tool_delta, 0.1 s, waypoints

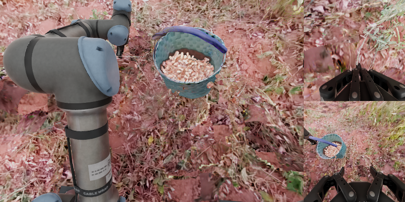R 388 328 268, 2 86 51, 100 1 -6, 88. L -198 733 685, -21 98 2, 9 0 100, 4. Camera 813, -3 88 48, 100 3 0

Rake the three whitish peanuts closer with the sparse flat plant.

L502478496499500503496
